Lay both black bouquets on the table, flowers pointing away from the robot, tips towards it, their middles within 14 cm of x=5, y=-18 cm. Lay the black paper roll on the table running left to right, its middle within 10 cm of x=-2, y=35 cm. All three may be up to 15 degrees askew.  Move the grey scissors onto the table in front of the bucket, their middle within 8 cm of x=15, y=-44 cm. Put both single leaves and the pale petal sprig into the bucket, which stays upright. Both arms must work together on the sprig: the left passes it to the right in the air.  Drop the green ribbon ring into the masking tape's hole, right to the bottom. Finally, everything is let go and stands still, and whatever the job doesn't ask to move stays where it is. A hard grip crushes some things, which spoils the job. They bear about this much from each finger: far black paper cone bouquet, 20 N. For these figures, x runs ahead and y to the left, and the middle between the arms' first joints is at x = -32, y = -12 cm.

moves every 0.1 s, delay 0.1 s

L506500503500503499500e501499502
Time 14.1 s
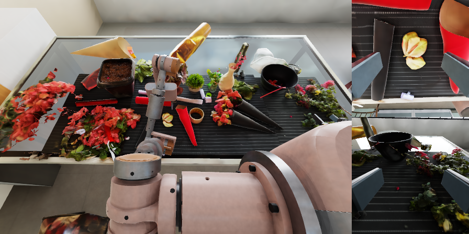C560 R690659341504532595600499497078e696639188 L486666361502600496600498497079e476643302

R502499501 L520498512502511498500e504496507
R502499501 L542498521504522496500e508493513
L565496526506532494500e513489518
L585495526506540493500e518486523
L600494521507546492500e522482527
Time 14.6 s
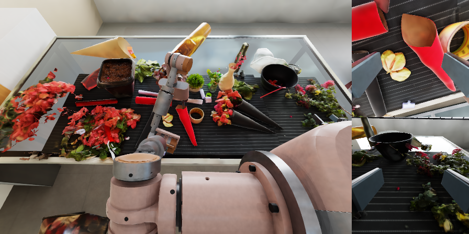C560 R690659341504532595600499497078e696638188 L512666368510599499588490453079e482640308

L609493511507549492500e524479528
L611492499507551492500e525476528
L609493488507551493500e527474527
L601497478507548494500e527473525
L589500470506545495500e526473522
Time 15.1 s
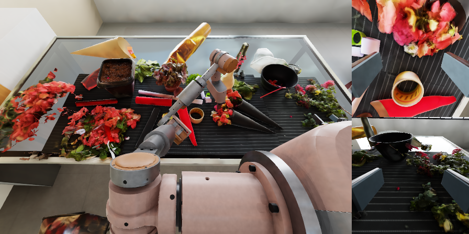C560 R690659341504532595600499497078e696638188 L568663363524597494513491401079e495629320

L573503468506540497500e524474519
L558505470505534498500e521476516
L543506474504527498500e518479512
L529505481503519499500e513484509
L515503490502511500500e507490506
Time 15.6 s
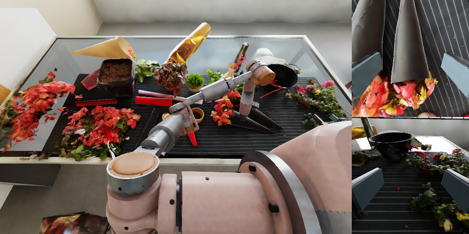C560 R690659341504532595600499497078e696638188 L596666347524596487457498410079e505619327

L505501499501504500500e502495503
L500500503
L498500504
L498499503
L498499503
L499499502
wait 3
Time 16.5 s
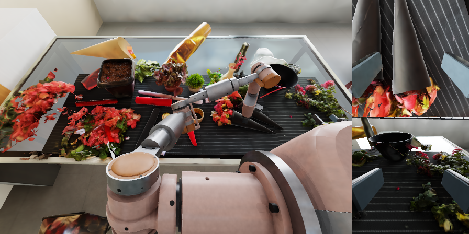C560 R690659341504532595600499497078e696638188 L597666346523596487453499412079e507617327

L501502501
L501504501
L501508502501499501500
L502511502e508513489
L502512502e509515488
L503512501
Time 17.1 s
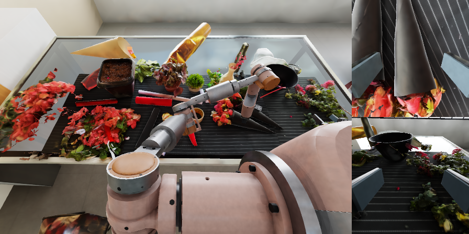C560 R690659341504532595600499497078e696638188 L598670347523597488454500411079e508619326

L502513501
L501513501
L500513500
L500513500e504511490
L500513500e505512489
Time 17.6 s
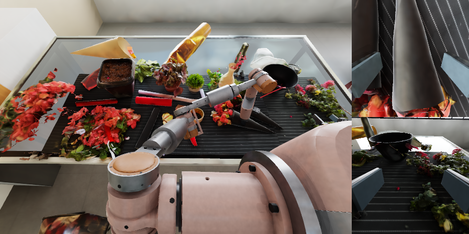C560 R690659341504532595600499497078e696638188 L599676348523597489454500411079e509622323

L501513499
L500513499
L500513499
L500512500
L500511500
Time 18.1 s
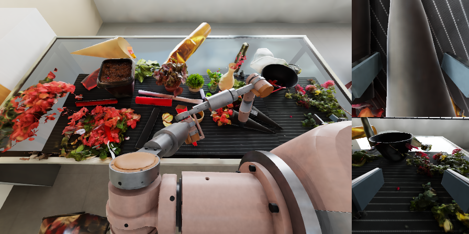C560 R690659341504532595600499497078e696638188 L599682348523597488454500411079e510626320

L500507500e503507493
L500505500e503507493
L500502499500499500493
L500501499500499500493
L500501500500500500486
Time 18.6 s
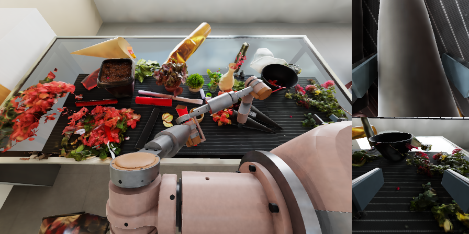C560 R690659341504532595600499497078e696638188 L599685348523597489454500411074e511628318

L500500500500500500486
L500499500500500500486
L500500500500500500486
L500500500500500500493
L500500500500500500493
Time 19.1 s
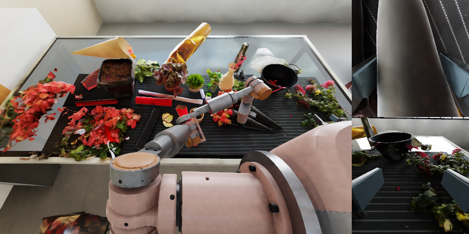C560 R690659341504532595600499497078e696638188 L599685348523597489454500411067e511628318

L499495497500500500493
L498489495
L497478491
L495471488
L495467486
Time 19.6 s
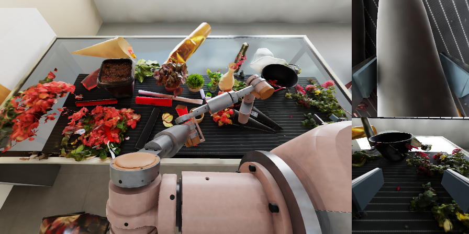C560 R690659341504532595600499497078e696638188 L598677344523597488454500411063e510628318

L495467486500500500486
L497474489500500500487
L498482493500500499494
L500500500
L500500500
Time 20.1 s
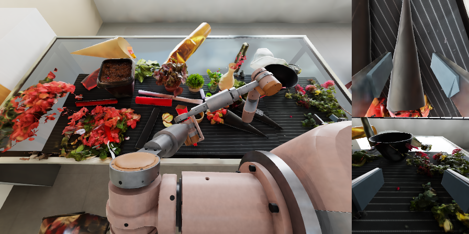C560 R690659341504532595600499497078e696638188 L596667340523596488454500411050e510627319

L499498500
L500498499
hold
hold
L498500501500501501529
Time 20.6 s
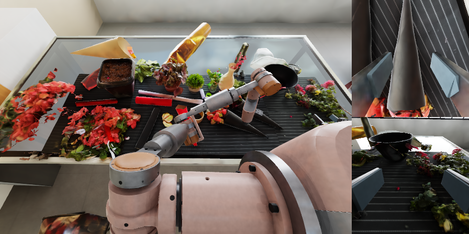C560 R690659341504532595600499497078e696638188 L596667340523597488454500411050e509627319

L496500503500501501529
L494501505500503500512
L492502507500504500500
L490502508500504500500
L490502508500505500500
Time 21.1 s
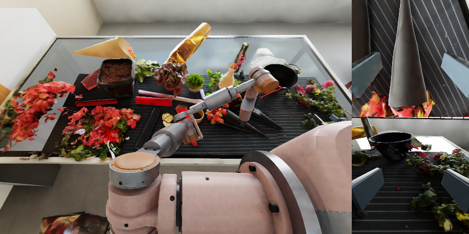C560 R690659341504532595600499497078e696638188 L593667342522597487450500413079e507626320

L491502508500504500500
L491502508500504500500
L493505506500503500500
L495508504500502500500
L498510502
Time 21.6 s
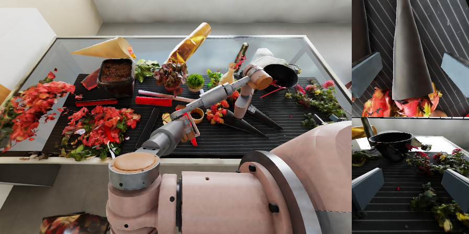C560 R690659341504532595600499497078e696638188 L589669345521597486445500416079e505625322

L499511501
L499513500
L500513500
L500513500
L500513500
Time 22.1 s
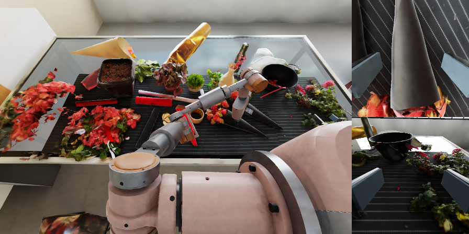C560 R690659341504532595600499497078e696638188 L589675346522597485445500417079e504627321

L499513500
L499513500
L500513500
L500512500
L500511499
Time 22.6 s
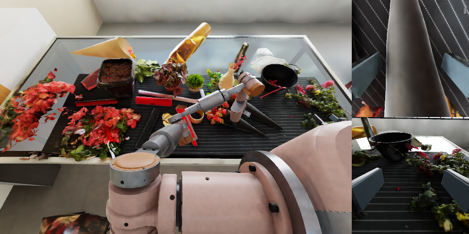C560 R690659341504532595600499497078e696638188 L589681346522597485445500417079e503629319

L500510499
L500508500e504506493
L499506500e504506494
L500502500500500500493
L500500500500500500493
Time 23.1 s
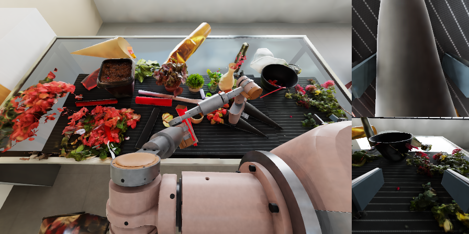C560 R690659341504532595600499497078e696638188 L589685346521597486445500417075e503631317

L501500500500501500486
L500500500500501500486
L500500500500500500486
L500500500500500500486
L500500500500500500493
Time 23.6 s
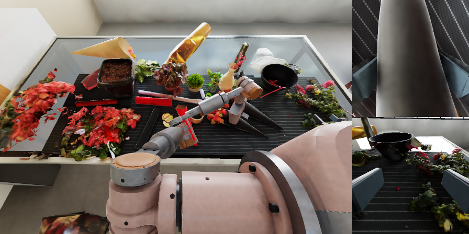C560 R690659341504532595600499497078e696638188 L589685346521597486445500417066e504631317

L500500500500500500493
L499495498500500500493
L498489495
L496478491
L494470488
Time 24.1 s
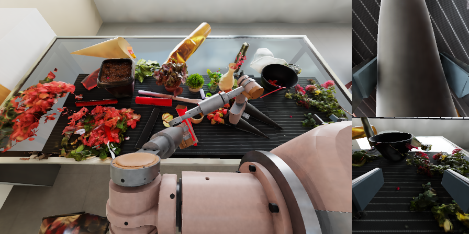C560 R690659341504532595600499497078e696638188 L588681344521597485444499417066e503631317

L494467487
L494467487
L495475490
L497482494
L499491497
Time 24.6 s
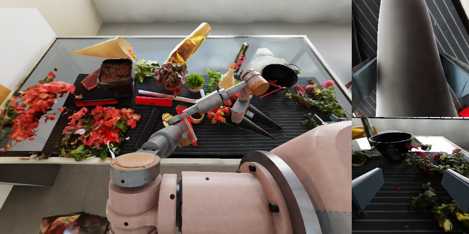C560 R690659341504532595600499497078e696638188 L585667338521597485444499417066e502630318

L500497499
hold
hold
L497500497500503500490e498500500
L491500488500513500490e494501500
L483500478500524500490e490501500
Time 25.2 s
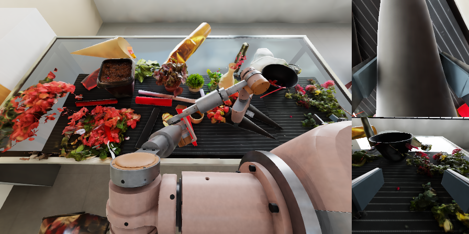C560 R690659341504532595600499497078e696638188 L584666337521597484440500420066e501630318

L478499472500530500490e487502500
L475499471500531500490e486501501
L477500475499527500490e488501500
L484500484499518500490e492501500
L494500493500507500490e497500500
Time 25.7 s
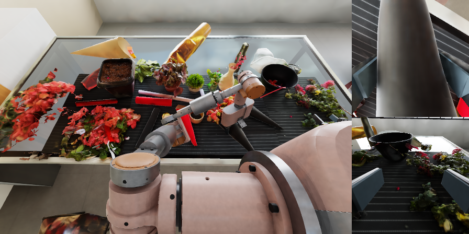C560 R690659341504532595600499497078e696639188 L572665325511596476409500459066e496630319

L499500498
hold
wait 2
R498500501497499499500
R496500502495497498500
R492498505491494497500
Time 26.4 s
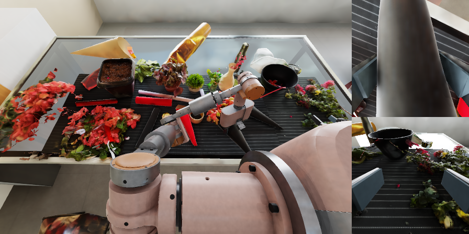C560 R689660341502537593600498498078e698640192 L572665324511596476408500461066e495631319

R489499507486492496500
R488497509485492495500
R488496509486491495500e515522553
R488496509486491495500
R489496509485492495500
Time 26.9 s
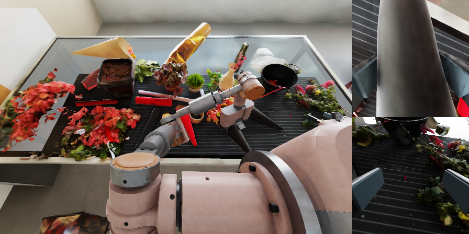C560 R683661344493561579599493515078e707648213 L572665324511596476408500461066e495631319

R489495509485491495500
R488495510485491495500
R488496510485491495500
R487497510485491495500
R488497509485491495500
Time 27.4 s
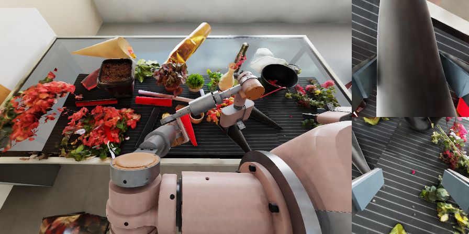C560 R677660347488582556594491533078e711653249 L572665324511596476408500461066e495631319

R488497509485492495500
R487497509485492495500
R486497509485491495500
R487497509485491495500
R487498508484491496500
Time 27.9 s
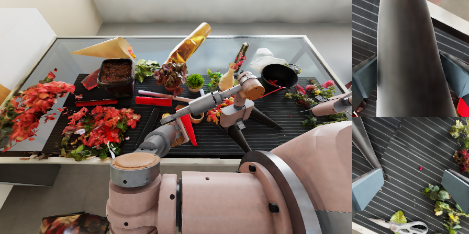C560 R672660351489595529587495549078e707648279 L572665324511596476408500461066e495631319

R488495507485492495500
R489491507486493494500
R490485505488493493500
R492481504490494493500
R494484503493496495500
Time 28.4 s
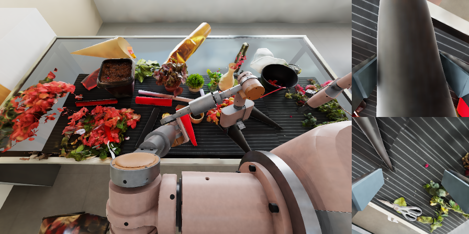C560 R667655353497600504580500560078e701639300 L572665324511596476408500461066e495631319

R496488503495497496500
R498494501498498498500
R499498501
hold
hold
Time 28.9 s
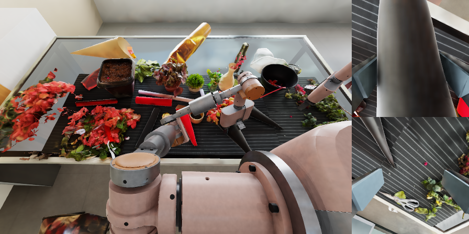C560 R666651354500600500578500562078e695634307 L572665324511596476408500461066e495631319

R488504505499498501500e492500503
R456513515499493502500e471498509
R419523524499487502500e447495514
R394528524499483501500e431490516
R389529517500482500500e427486513
R405525509501483498500e436485507
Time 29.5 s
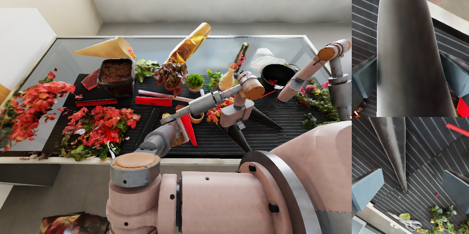C560 R627663365497600499563503578078e677632312 L572665324511596476408500461066e495631319

R438516502501489497500e457489503
R474506499500495499500e482495501
R494501500
hold
hold
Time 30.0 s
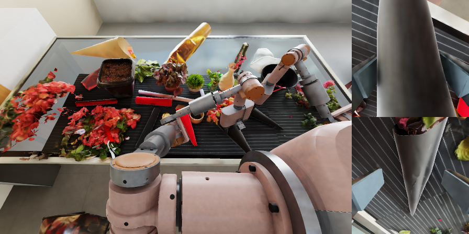C560 R611667366500600499554501584078e663628313 L572665324511596476408500461066e495631319

hold
R504502500
R507504501501499499500
R509511502
R510517502500498500500
R507523500
